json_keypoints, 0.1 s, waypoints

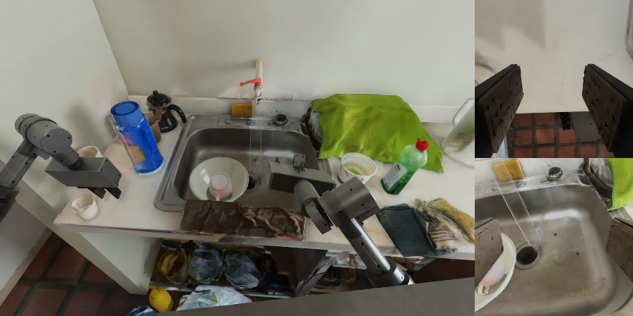R 522 -201 168, 86 -15 -49, -23 -96 -12, 75. L 535 353 87, 15 -8 -99, -17 -98 5, 43. Base. Head -6 45. Camera 84 -7 657, 70 -6 -71, -9 -100 -1
{"right": {"points": [418.7, -183.9, 226.8, 533.1, -155.7, 174.3, 511.1, -247.0, 162.6]}, "left": {"points": [517.8, 362.6, 205.6, 529.9, 322.5, 88.8, 540.6, 384.4, 85.6]}, "base": [0.0, 0.0, 0.000], "head": [-0.103, 0.786]}

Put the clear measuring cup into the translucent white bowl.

{"right": {"points": [418.3, -185.5, 226.1, 532.9, -156.2, 174.4, 511.5, -248.2, 162.3]}, "left": {"points": [487.9, 419.1, 218.9, 502.7, 383.5, 100.9, 513.4, 446.4, 100.5]}, "base": [0.0, 0.0, 0.002], "head": [-0.103, 0.782]}
